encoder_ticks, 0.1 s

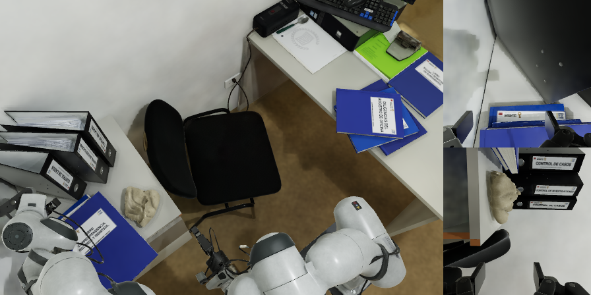R joints 76 46 -1 -134 -104 92 90, 369 52 36, 100 0 -2, 2 0 100, 64. L joints 1 24 9 -115 -23 166 24, 711 441 166, 48 4 -88, 8 -100 0, 89. Camera 137 105 1358, 31 -23 -92, -60 -80 0
2914,2571,2038,527,865,3095,3068,64,2055,2325,2155,740,1789,3938,2321,89

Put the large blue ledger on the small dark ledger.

2937,2589,2035,551,794,3088,3062,64,2005,2271,2216,741,1863,3850,2240,89
